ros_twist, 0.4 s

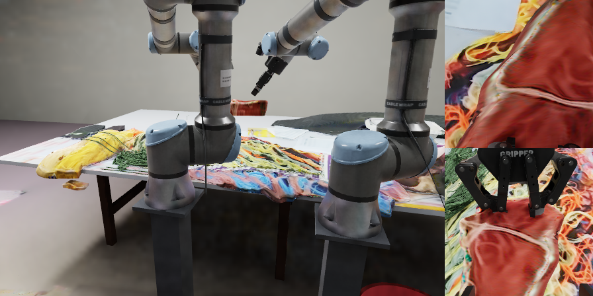R 467 83 270, -1 57 -82, 100 2 0, 88. L 461 179 211, 5 -51 -86, -100 -10 1, 32. Camera -728 -120 425, 92 26 -31, 27 -96 0

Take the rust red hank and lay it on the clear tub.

right_twist: {linear: {x: 0.001, y: 0.001, z: 0.001}, angular: {x: 0.00, y: 0.00, z: 0.00}}
right_gripper: {position: 0.074}
left_twist: {linear: {x: -0.002, y: -0.028, z: 0.032}, angular: {x: -0.01, y: 0.02, z: 0.00}}
left_gripper: {position: 0.000}
